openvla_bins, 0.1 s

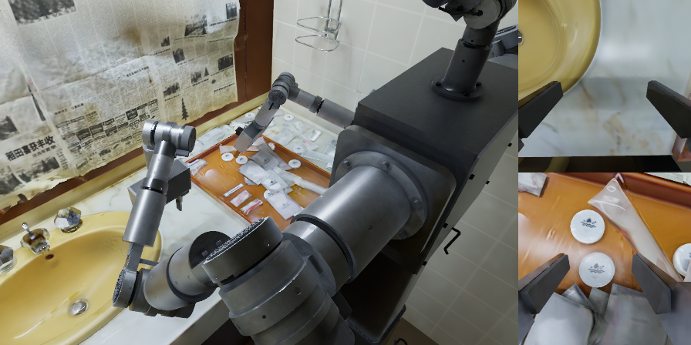R -65 -81 1306, -41 50 77, 50 -58 64, 55. L -255 117 990, -8 68 73, 70 -48 52, 77. Camera 864, 0 -74 -67

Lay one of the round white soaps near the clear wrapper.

129 127 131 128 128 128 172 128 128 128 128 128 128 243
